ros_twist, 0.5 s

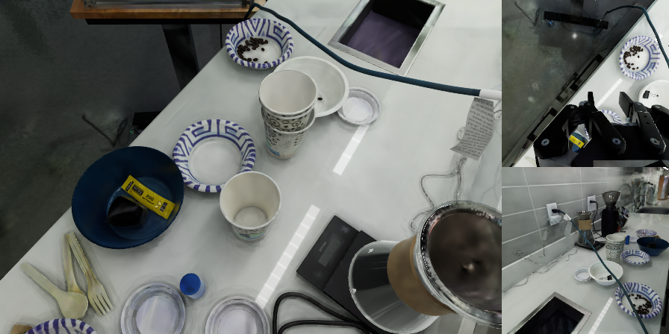R 481 96 261, -14 4 -99, -12 99 6, 45. Camera 959 240 540, -46 1 -89, 1 100 0

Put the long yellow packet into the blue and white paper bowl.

twist: {linear: {x: 0.120, y: -0.015, z: -0.080}, angular: {x: 0.01, y: -0.06, z: 0.41}}
gripper: {position: 0.046}
